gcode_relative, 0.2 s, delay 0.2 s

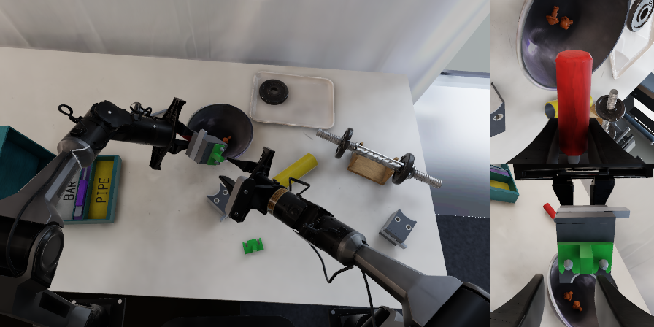R 306 14 211, 61 71 -36, 75 -35 57, 37. L 395 110 182, 29 -65 -70, 72 -34 61, 20. Camera 17 0 867, 42 -3 -91, 4 -100 5

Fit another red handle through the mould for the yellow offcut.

T1 G91 G1 X-9.2 Y-2.4 Z-37.6 A-0.9 B11.8 C-5.6 S81.4
T2 G91 G1 X-5.7 Y47.9 Z-6.2 A11.7 B-2.9 C-6.9 S0.0
